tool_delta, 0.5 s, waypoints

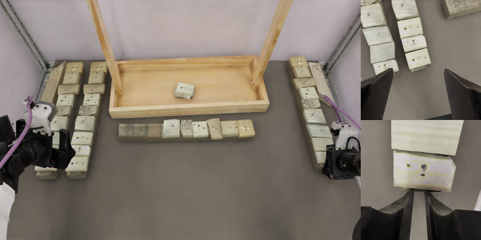R 463 839 309, -6 87 50, 100 2 8, 17. L -334 679 311, 19 69 70, 97 -1 -25, 80. Camera 875, -1 86 51, 100 1 0

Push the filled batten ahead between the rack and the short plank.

R505506502497502500499 L500500500500500500501
